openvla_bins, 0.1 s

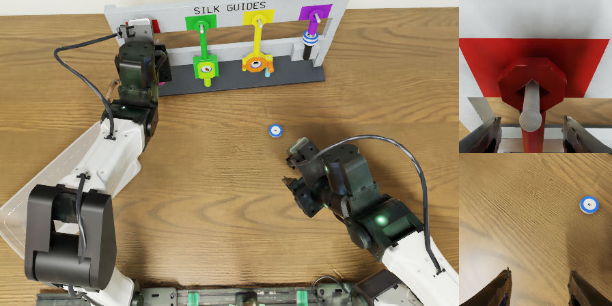R 134 45 779, -42 -22 88, 75 -62 20, 39. L -177 -229 820, -11 -74 67, 99 -11 4, 39. Camera 904, 0 -32 -95

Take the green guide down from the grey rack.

128 128 128 128 128 128 107 134 140 119 127 128 128 107
